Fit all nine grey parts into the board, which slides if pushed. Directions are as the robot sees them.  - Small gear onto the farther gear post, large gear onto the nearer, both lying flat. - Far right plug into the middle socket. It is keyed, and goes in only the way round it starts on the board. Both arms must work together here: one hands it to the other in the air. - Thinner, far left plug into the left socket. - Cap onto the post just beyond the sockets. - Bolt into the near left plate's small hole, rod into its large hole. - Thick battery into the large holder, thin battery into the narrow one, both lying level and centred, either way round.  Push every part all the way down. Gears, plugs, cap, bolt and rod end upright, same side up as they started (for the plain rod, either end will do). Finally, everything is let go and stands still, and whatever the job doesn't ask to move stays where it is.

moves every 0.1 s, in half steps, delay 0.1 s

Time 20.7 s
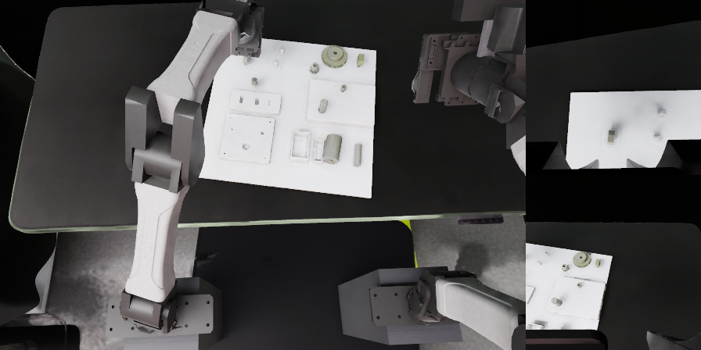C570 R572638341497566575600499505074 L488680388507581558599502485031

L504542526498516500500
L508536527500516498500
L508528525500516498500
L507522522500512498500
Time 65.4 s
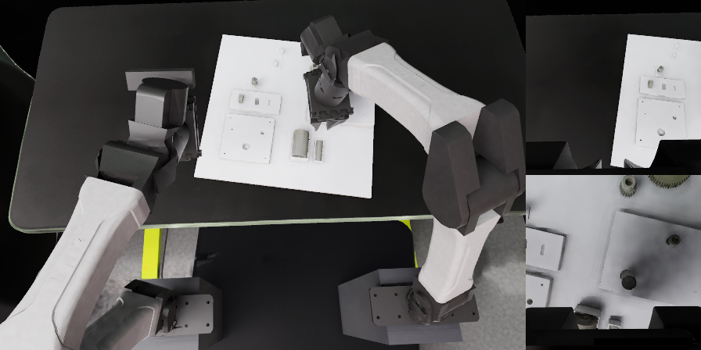C570 R530681344493597525599502517023 L463657324497571570600501503025

R517458531516470502500
R516460529516474502500
R517460533516478502500
R516462527514482501500
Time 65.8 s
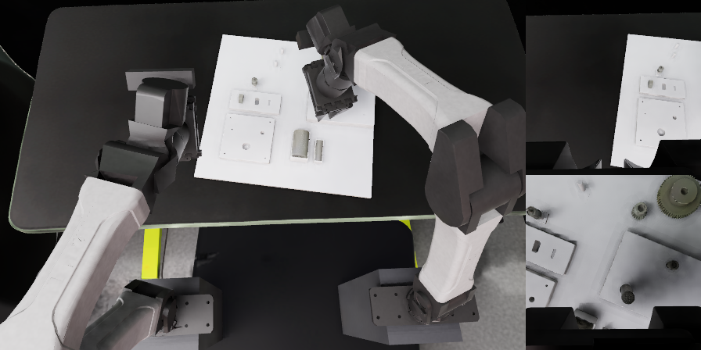C570 R531679348489595529596502529023 L463657324497571570600501503025

R513468524512486501500
R513476522510488502500
R513478524510490502500
R513482524508490500500
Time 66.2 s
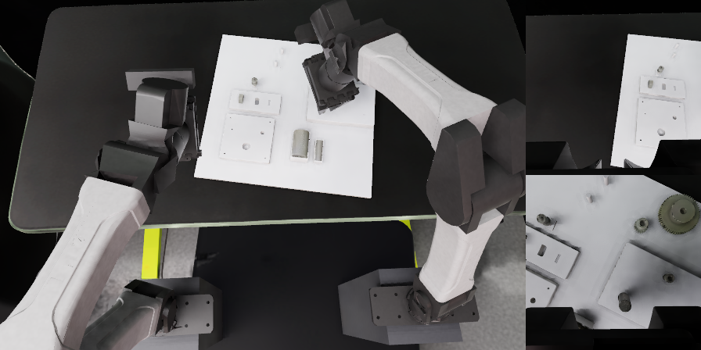C570 R531677351486594531594502535023 L463657324497571570600501503025

R513486522506492499500
R512492517504494499500
R514498510
R513502505
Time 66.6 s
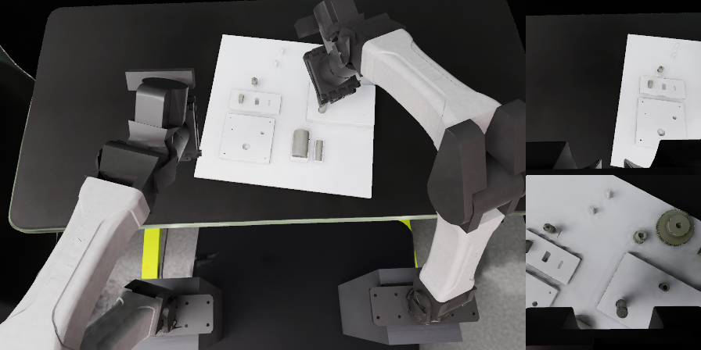C570 R531675353485593534593502538023 L463657324497571570600501503025

R513502505
R513502505
R513502505
R511504505
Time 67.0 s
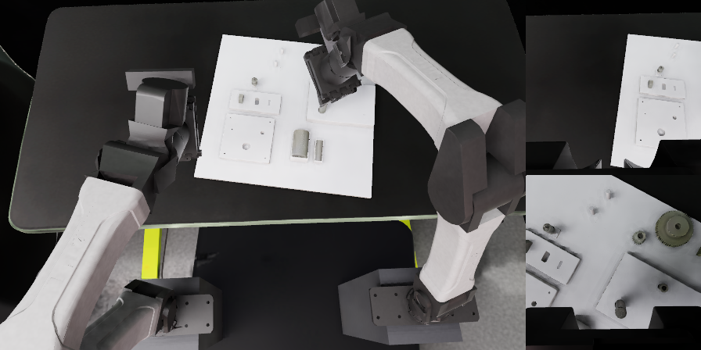C570 R532675354485593534593501538023 L463657324497571570600501503025

R506504501
R502504500
hold
hold
